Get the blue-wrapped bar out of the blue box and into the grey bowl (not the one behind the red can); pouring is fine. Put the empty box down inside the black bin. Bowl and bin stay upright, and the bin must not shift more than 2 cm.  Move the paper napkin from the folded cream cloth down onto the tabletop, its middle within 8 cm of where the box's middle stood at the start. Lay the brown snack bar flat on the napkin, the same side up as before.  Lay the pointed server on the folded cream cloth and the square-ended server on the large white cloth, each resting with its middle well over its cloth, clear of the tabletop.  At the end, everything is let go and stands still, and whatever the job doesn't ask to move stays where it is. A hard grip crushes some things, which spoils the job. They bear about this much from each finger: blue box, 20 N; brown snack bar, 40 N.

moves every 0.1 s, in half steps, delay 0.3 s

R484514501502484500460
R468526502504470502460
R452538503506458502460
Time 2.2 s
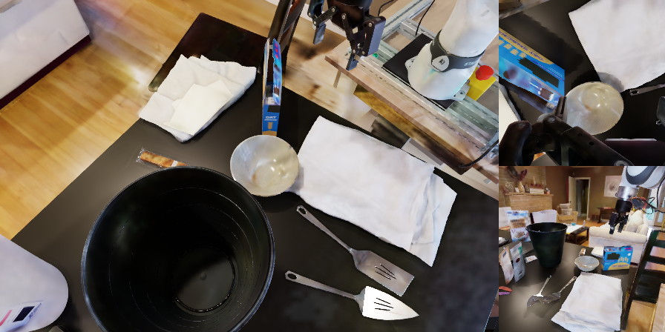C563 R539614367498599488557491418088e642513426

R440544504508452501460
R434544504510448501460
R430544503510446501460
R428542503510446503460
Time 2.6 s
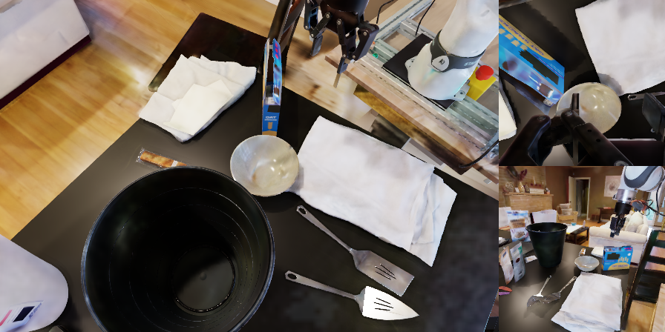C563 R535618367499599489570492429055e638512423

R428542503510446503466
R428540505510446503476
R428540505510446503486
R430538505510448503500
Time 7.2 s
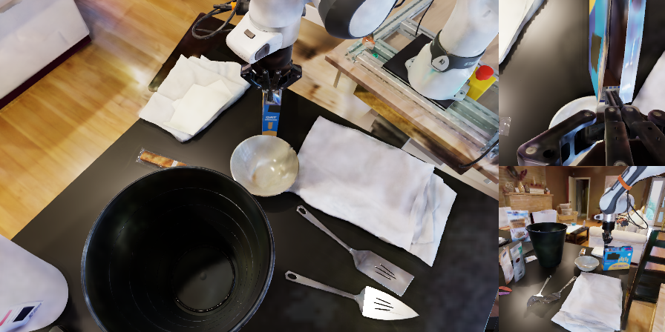C563 R510645370502600501600498495000e605515399

R496492500498500504507
R500472504
R509462517497500486525
R518454529498500470525
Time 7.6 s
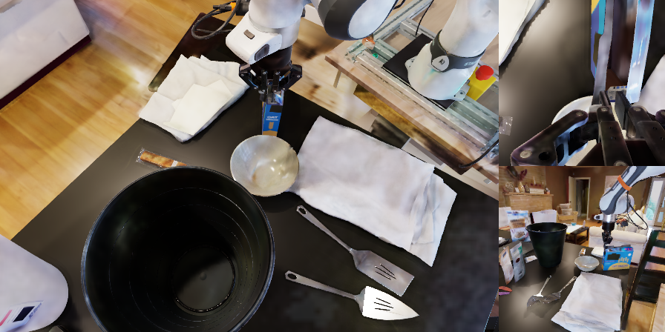C563 R510645369501600501600499495009e605515399

R520462533498500464522
R512476529498500466513
R508494524498500470500
R503506518500500472500
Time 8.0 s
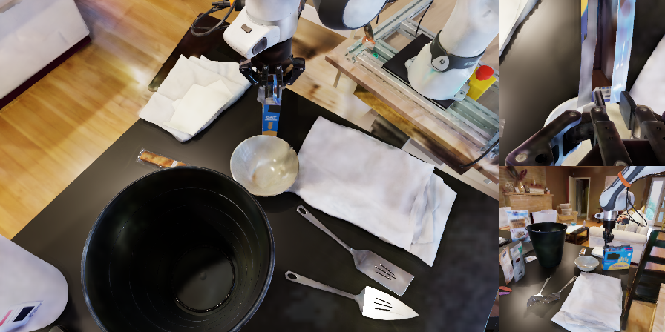C563 R512642371510600500599490495027e605515400

R497510514503500482500
R491510511503500490500
R491506509502500494500
R492502507
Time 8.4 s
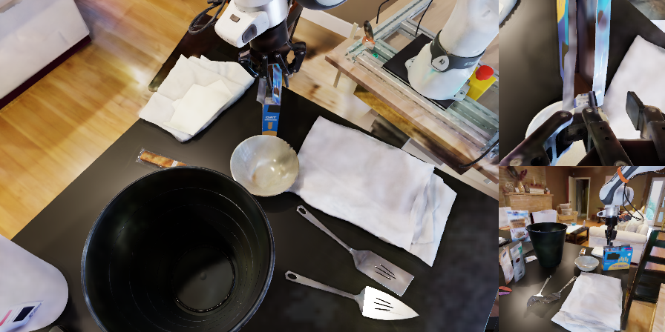C563 R515639374525597498597475496035e602516399

R494498506
R495498508
R494500506
R496502504
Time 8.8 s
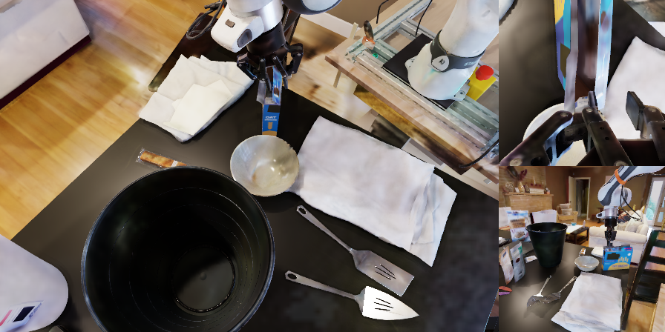C563 R515640374527596499596473496035e600517397

hold
hold
hold
hold
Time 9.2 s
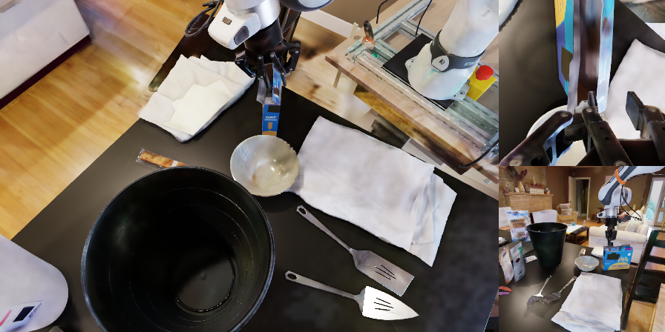C563 R514640375528596499596472495035e599517397

hold
hold
hold
hold
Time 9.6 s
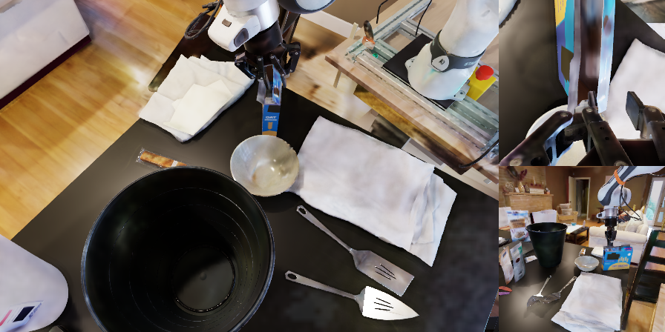C563 R514640375528596499596472496035e598518396

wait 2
R502512500499500488500
R504526500500502476500
R504542502501500480500
R502556502501500488500
R504558500502498494500
R508550499
R504538500
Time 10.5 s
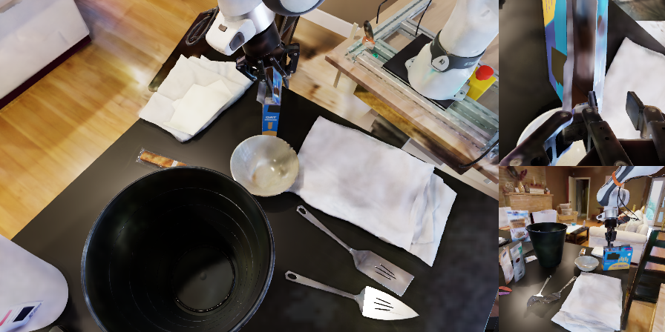C563 R516644375536593498593464495035e595520395

R500528500
R500520502
R498514502
R498510502500500504474
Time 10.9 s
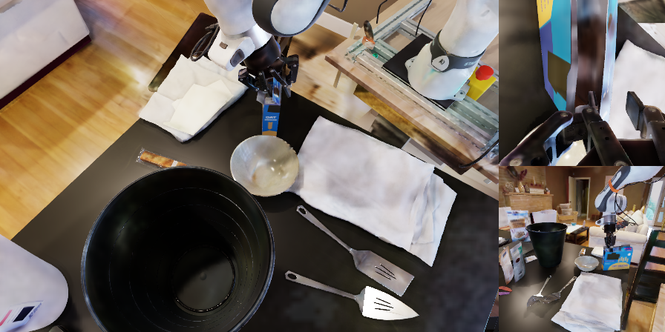C563 R518649375539592499592461495035e591522392

R500510502500500504474
R500510502500500504476
R498510502500500504487
R500508504
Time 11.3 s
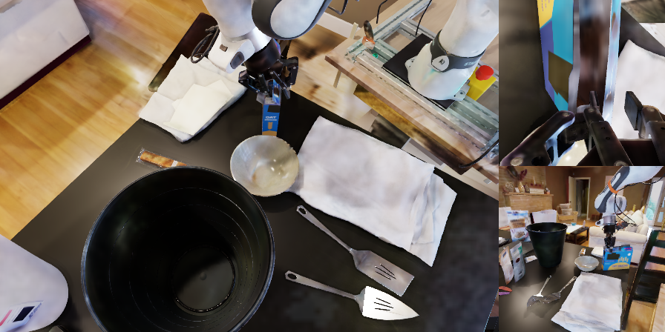C563 R518650374539592499592461495021e591522392

R502506504
R502504502
hold
hold
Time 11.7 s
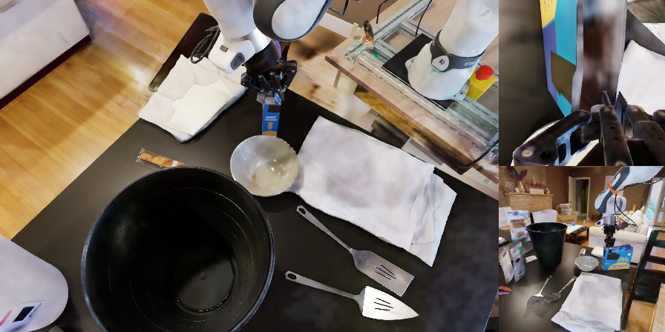C563 R517651375538592499592462495008e591522392

hold
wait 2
R500496500499500516500
R498496500500500532500
R504492502503500542500
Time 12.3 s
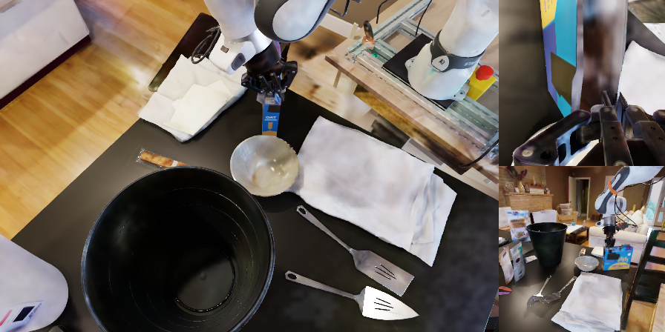C563 R517651375538593499592462495008e592522392

R514486503505500546500
R520480501505500548500
R522478501503500548500
R522478501503502548500
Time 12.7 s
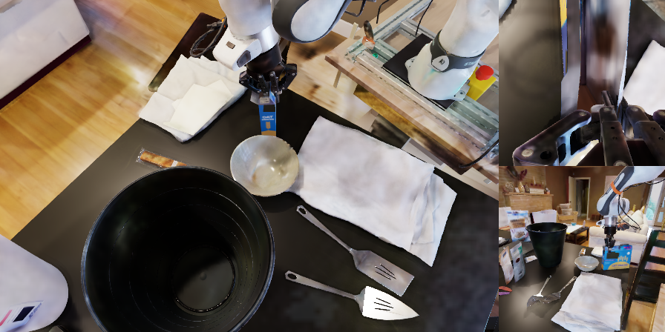C563 R514653375520598499598480496008e597519395

R522478501501502548500
R524464498500502534500
R526450496497502518500
R520428497498502500500
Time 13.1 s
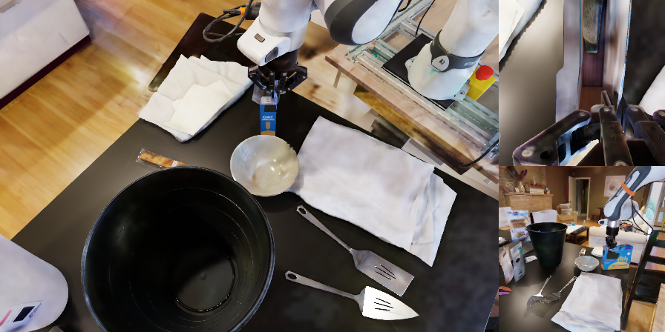C563 R514651375494600502600506496008e607514402

R510414497497504488500
R504434500515504485540
R494456496529504486540
R486480493543504487540
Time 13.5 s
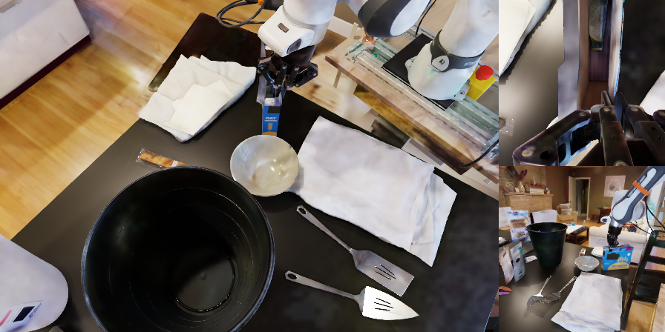C563 R517645375488599500599512496008e613512407

R479496489551504489540
R471504490555506490540
R466508494557506490540
R466506498544506493539
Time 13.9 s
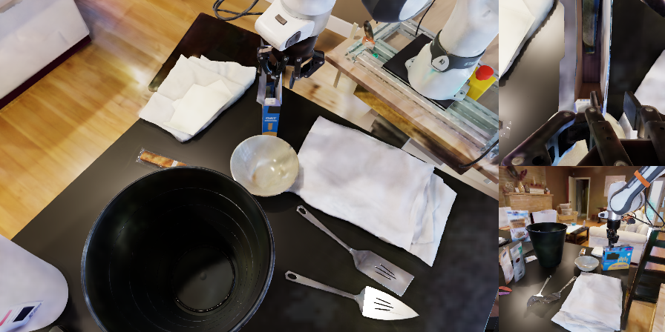C563 R518639374494599511600507497035e615512407

R464502500544506495530
R464498502546506495520
R468494504540506497510
R468494498542506497500
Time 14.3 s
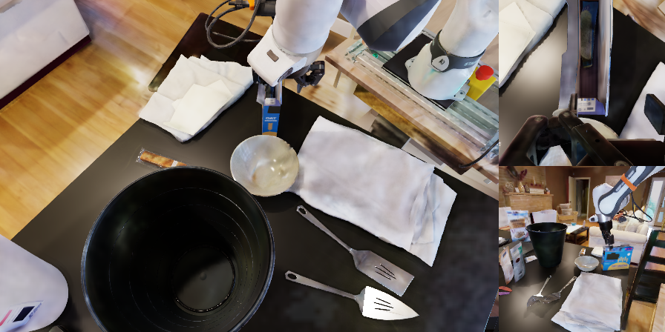C563 R516641372499594533600502498078e607514398

R468494498546506497500
R470492500540506499500
R472494498530504502500
R474492500520504503500
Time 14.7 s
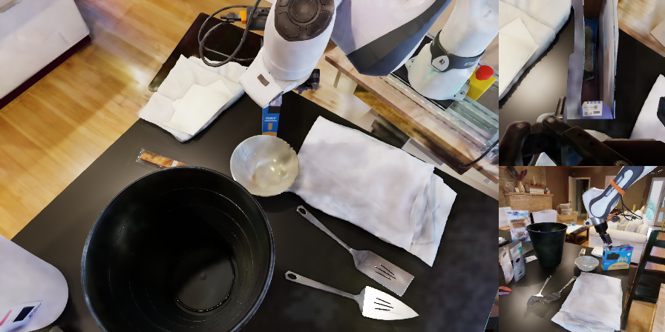C563 R515641372502588548600499497089e602518390

R480488505516504503500
R482484507514504503500
R484482507512504503500
R488488503510504503500
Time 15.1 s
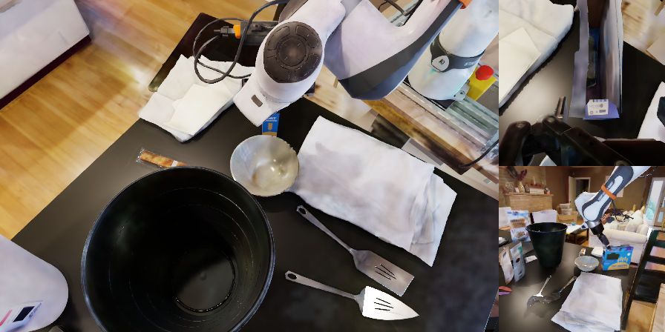C563 R513642371503584555600498497089e598521385

R492494503506502502500
R496500502
R498502502
hold
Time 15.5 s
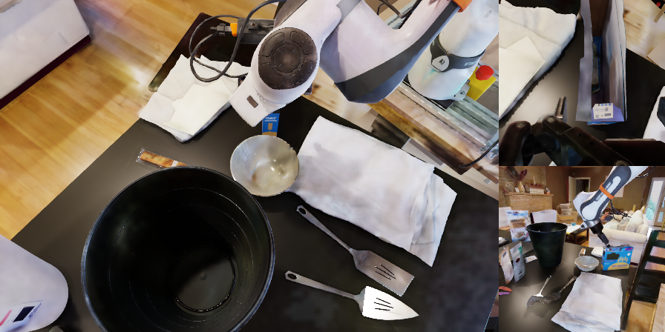C563 R512640371503581559600500495089e598521384

hold
hold
hold
hold
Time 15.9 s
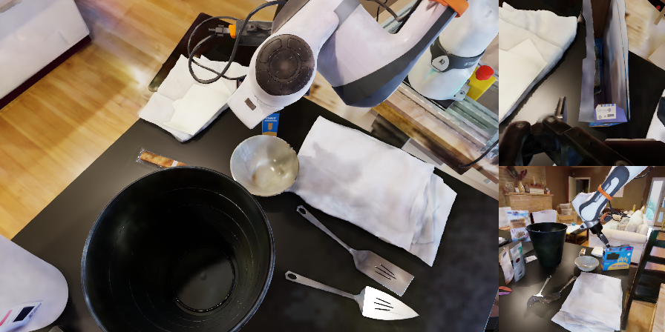C563 R511640372503580560600500495089e597522382

R502526500506498500500
R502554500512496499500
R500554500512496499500
R500566498512496501500
R494566496510496501500
R492558495508498501500
R489552493
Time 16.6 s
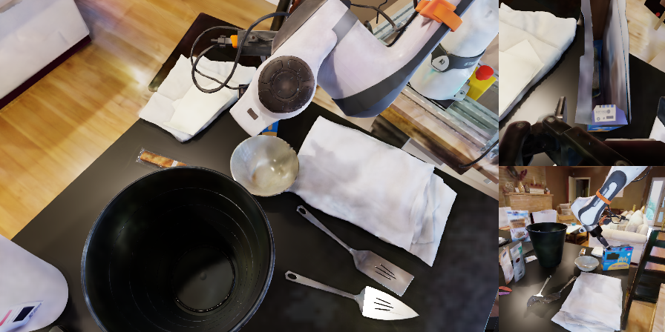C563 R512645372503577564600499496089e595524380

R489546493
R491542493
R493532492
R493528492
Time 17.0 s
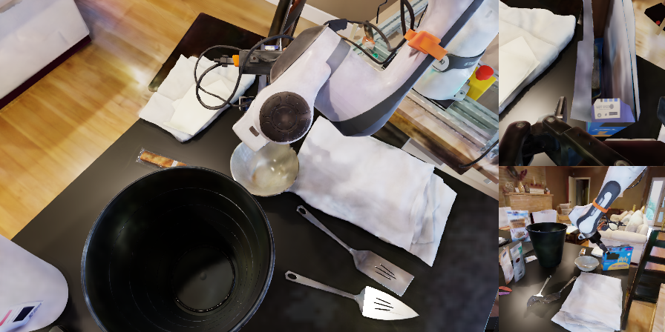C563 R512653373503573568600499497089e592528375

R493526492
R495528492
R495530492
R496532494
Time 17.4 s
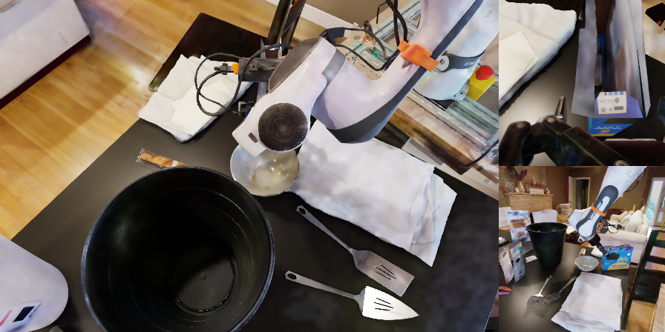C563 R512656373503573568600499497089e590530373

R496526494
R496522494
R495516492
R495512492496498502460
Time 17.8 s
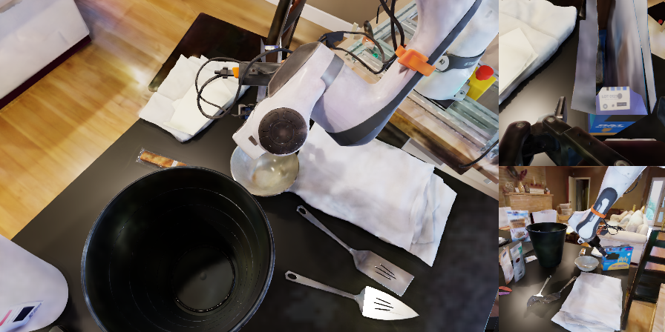C563 R512659373503573568600499497089e590531372

R495512492496498502460
R498512494496498502460
R500510496496500500464
R500508498498500500475
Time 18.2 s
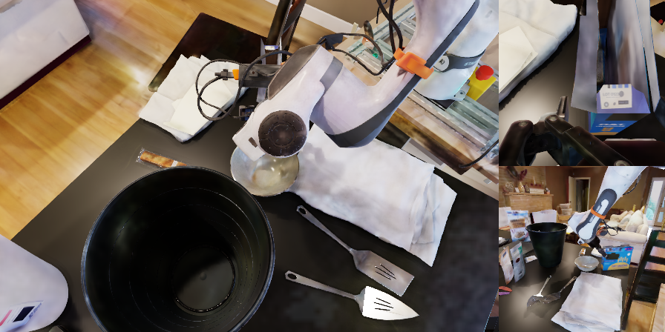C563 R512659372502573568600500497081e589532372

R500506502498500500485
R500504502498500500495
R500502504
R500502504
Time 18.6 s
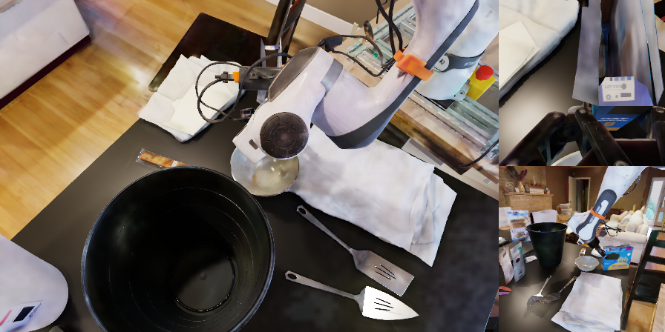C563 R512661371501574568600500498040e589532372

R500502504
R500502504
R500502504
R500502504
R500502504
R500502504
R500502504
R500502504
R500502504
R500502504
R500502504
R500502504
R500502504
R507488510492500501500
R515474513484500499500
R522450523472500500500
R532424532464500498500
R541398537456500497500
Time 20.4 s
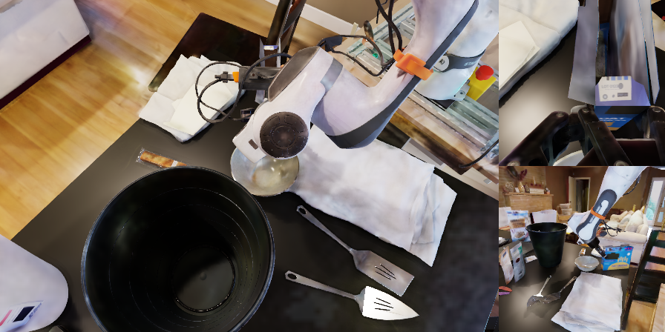C563 R511661371501575566600501498040e590530374

R547380537450498497500
R546366527444498496500
R543356517440498496500
R538356499438496496500
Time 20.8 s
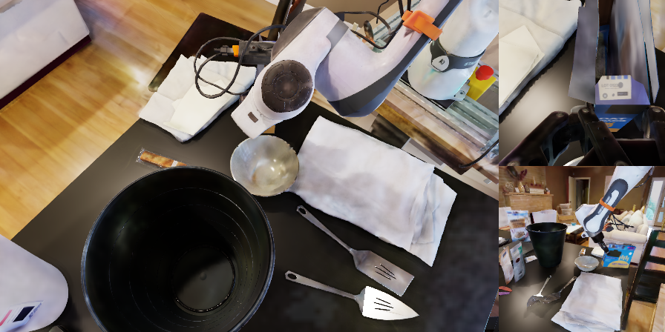C563 R511651376500584554600502497040e596522385

R535360488436494496500
R535384450438488496500
R537404417439482494500
R535430399445478494500
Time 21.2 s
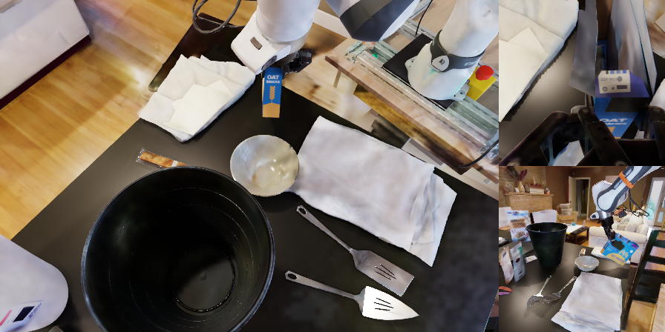C563 R512629378500596529600502496040e610513402

R531448394453478493500
R527458394457478493500
R521460394460478495500
R515458393458478495500
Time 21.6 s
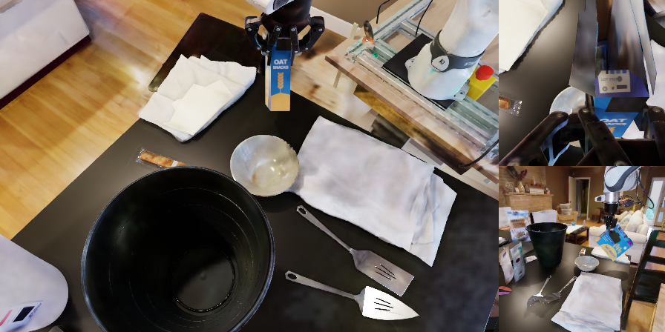C563 R514616367500600503600500502040e619511410

R512456403460480495500
R508460403455480493500
R503464400449478491500
R495476402445478490500
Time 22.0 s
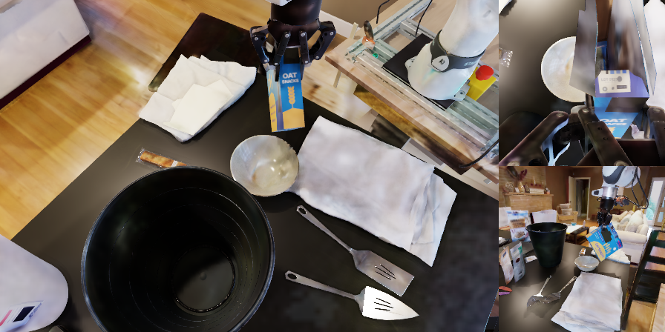C563 R517612352502599485599499511040e619511411

R490488404445478490500
R482502413445480488500
R481508419445480488500
R479512425445480486500
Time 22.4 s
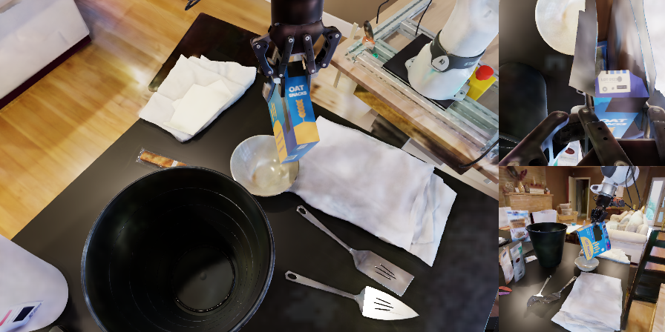C563 R517608340508592462598499519040e617511409

R477510429445480488500
R473508450443482488500
R470508472443484488500
R464506506441490488500
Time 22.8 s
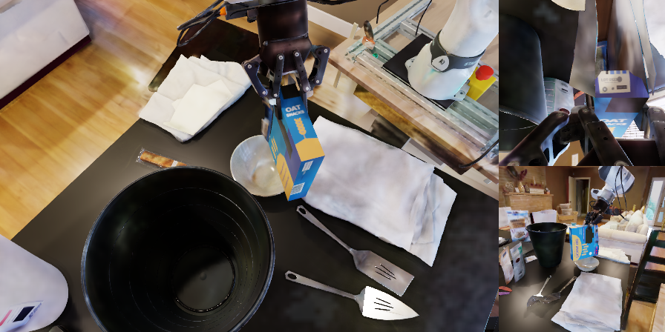C563 R516612330518578440596498526040e609513403

R462504531441494488500
R461500543443496488500
R465496540449496491500
R468494530455498493500
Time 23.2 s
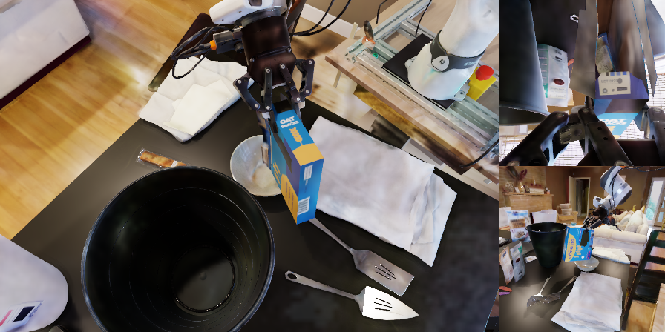C563 R514615330527558423595497532040e599517397

R475488510468498498500
R476486504472496500500
R480482499474496500500
R480480501474498500500
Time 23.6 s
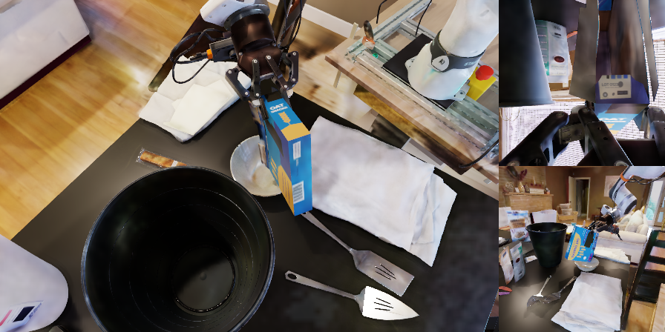C563 R511618338530540414595496532040e589523396

R478482505474498502500
R478484507474500502500
R478484507476500502500
R480482505476500502500
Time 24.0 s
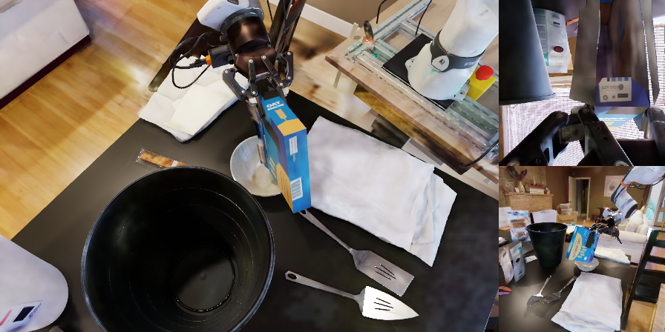C563 R510619340532532411594496533040e584526395

R482480499480498503500
R484478493484498505500
R485478489488498505500
R487476489488498505500
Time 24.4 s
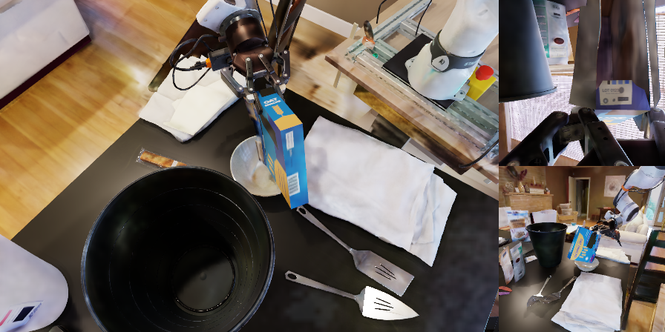C563 R509620342532525409594496532040e580529396

R487474489488500505500
R487476491488500505500
R489482493492500505500
R494490496494500504500
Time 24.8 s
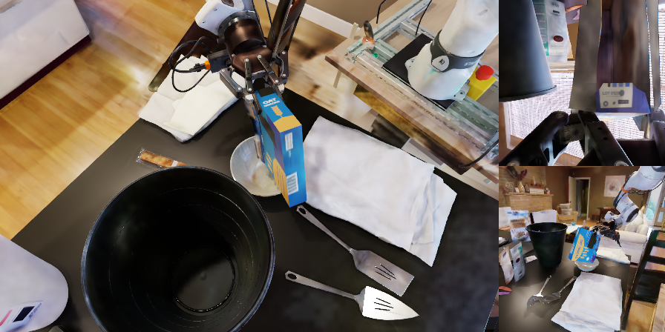C563 R508619342533523409594497533040e579530396

R496496498
hold
hold
hold
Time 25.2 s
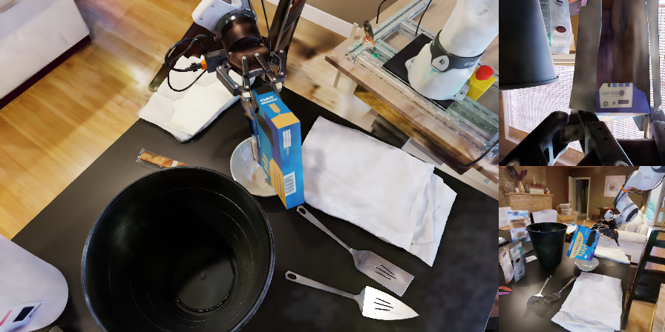C563 R507617341533521408594500533040e578530396

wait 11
R498498506494502496500
R497500512484502493500
R497502514482502493500
R493508516477504491500
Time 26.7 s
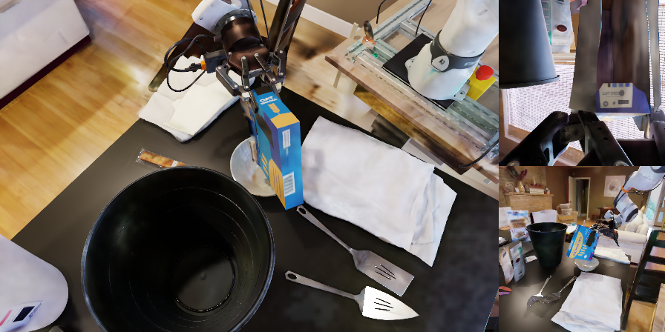C563 R507617341532520408594500533040e578530396

R491510515475504492500
R493508511480502493500
R494508504486500495500
R496506500494498498500
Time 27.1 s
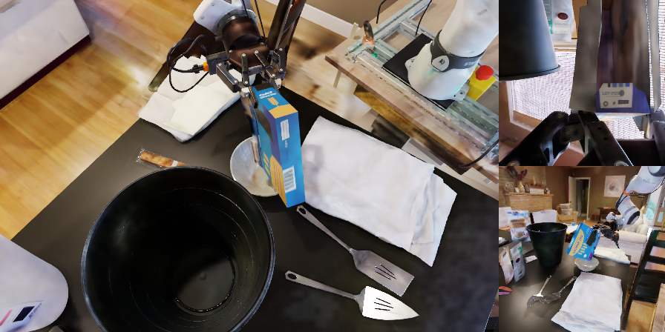C563 R507616344531509405595500531040e575533397

R496502496
R498500494
R498500494
R500502496
